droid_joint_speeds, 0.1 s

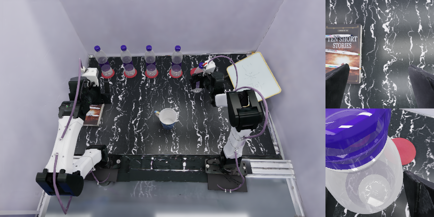R joints 10 106 47 44 -15 -3, 481 -179 111, 87 42 -24, 43 -90 -1, 91. L joints 2 50 55 -42 1 0, 260 311 230, 81 1 -58, 1 -100 0, 90. Camera -214 -38 958, 49 5 -87, 6 -100 -3

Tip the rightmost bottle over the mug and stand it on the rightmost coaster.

[0.00, 0.00, 0.00, 0.00, 0.00, 0.00, 0.00, 0.00, 0.00, 0.00, 0.00, 0.00, 0.00, 0.00]
